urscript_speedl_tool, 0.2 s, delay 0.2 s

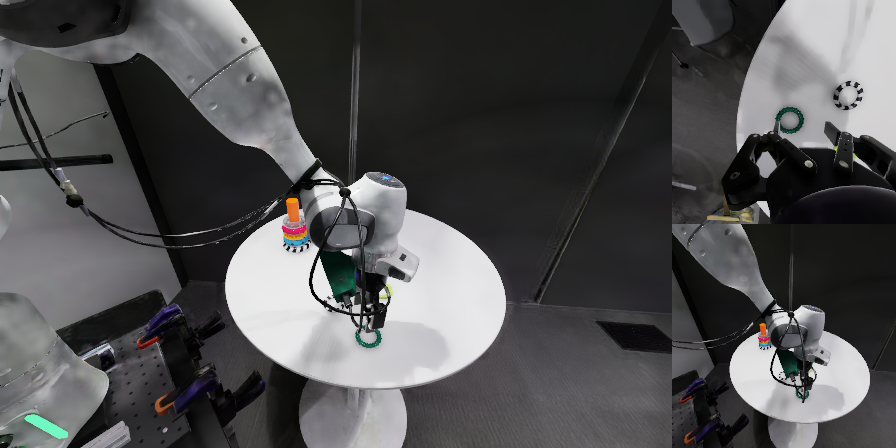R 65 487 415, -6 100 1, -25 -2 97, 78. Camera 544, 0 49 87, 100 0 0

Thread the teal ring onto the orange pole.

speedl(in_tool([-0.005, -0.026, 0.011, 0.01, -0.02, -0.02]), a=5)
rq_move(26)
